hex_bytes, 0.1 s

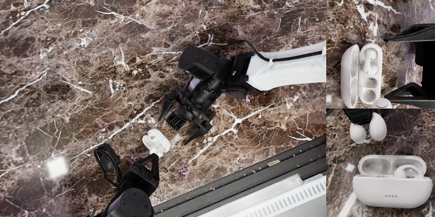R 26 736 88, -59 50 -64, -72 3 69, 82. L -26 688 13, 39 61 69, 40 -79 47, 6. Camera 753, 0 98 19, 100 0 0

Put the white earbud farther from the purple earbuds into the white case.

8027ED8538157F880C2158117E18168087F1813FDA
